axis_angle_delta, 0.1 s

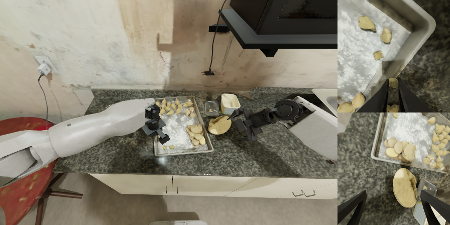R 491 -231 173, 20 49 -85, 89 26 36, 89. L 526 134 66, 0 0 -100, -58 81 0, 15. Base. Head 0 50. Camera 163 62 691, 64 0 -77, -1 -100 -1

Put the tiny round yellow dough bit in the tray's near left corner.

right position: 0.0 0.0 0.0; rotation: -0.03 -0.87 -0.49 0.1
left position: -0.1 -5.1 0.1; rotation: -0.54 -0.49 -0.68 0.5; gripper: 1.3
head: 0.0 0.2
